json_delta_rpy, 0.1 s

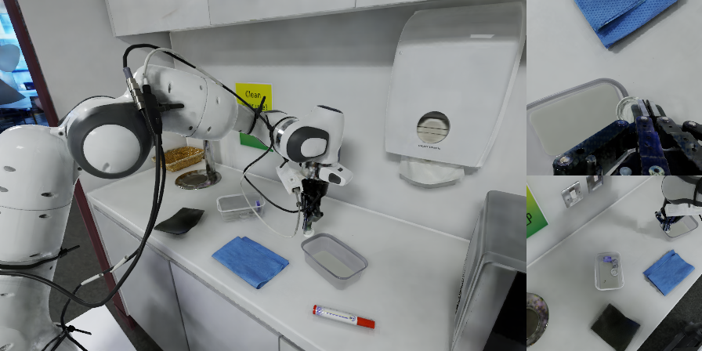R 624 -161 92, -11 8 -99, 59 81 0, 5. Camera 58 -550 574, 65 64 -42, 69 -73 -4

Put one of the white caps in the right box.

{"arm": {"position": {"x": -0.3, "y": -9.0, "z": 0.0}, "rotation": {"roll": -0.2, "pitch": -0.4, "yaw": 0.0}, "grip": 0.00}}
